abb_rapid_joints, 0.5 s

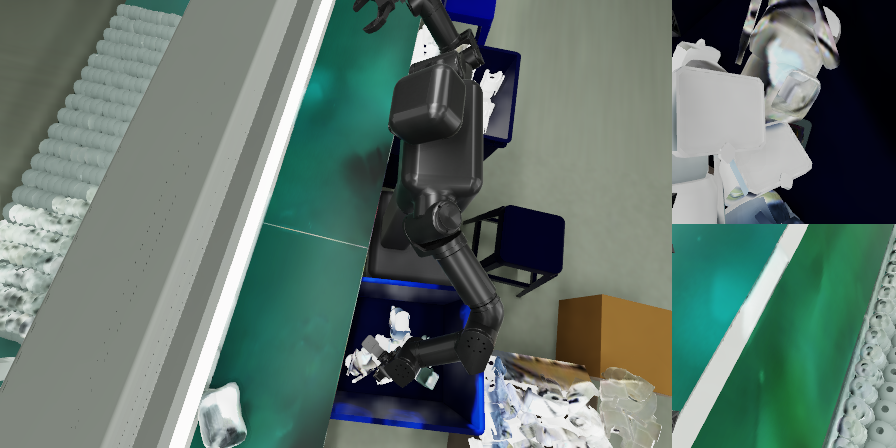R joints 29 -35 -75 -123 -9 50 92, 266 -556 614, 73 36 -58, 46 -89 2, 94. L joints 63 47 25 -91 -3 22 -41, -2 603 173, -5 2 -100, -60 -80 2, 94. Camera 208 513 1602, 4 -29 -96, -99 -12 0
T_ROB_R: MoveAbsJ [28.7,-34.8,-75.0,-122.6,-8.6,49.6,92.3], vmax, fine, tool0;
T_ROB_R: g_MoveTo 94.4;
T_ROB_L: MoveAbsJ [63.1,47.2,24.9,-90.7,-3.0,22.1,-40.8], vmax, fine, tool0;
T_ROB_L: g_MoveTo 94.4;

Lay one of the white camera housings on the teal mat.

T_ROB_L: MoveAbsJ [59.6,47.2,22.1,-85.7,-3.2,17.8,-40.1], vmax, fine, tool0;
